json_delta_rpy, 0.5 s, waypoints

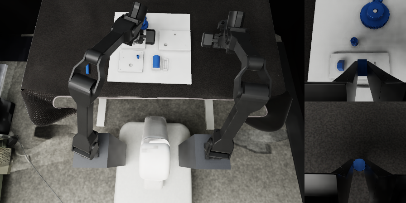R 491 -310 40, 54 -6 -84, -12 -99 0, 13. L 496 89 64, 50 6 -87, -3 -100 -8, 9. Camera -46 -7 838, 29 1 -96, 1 -100 0

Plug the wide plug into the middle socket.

{"right": {"position": {"x": -0.5, "y": -0.2, "z": -0.5}, "rotation": {"roll": 0.0, "pitch": 0.2, "yaw": -0.1}, "grip": 0.09}, "left": {"position": {"x": 1.8, "y": 1.4, "z": -22.2}, "rotation": {"roll": 0.1, "pitch": 0.1, "yaw": 0.1}, "grip": 0.04}}
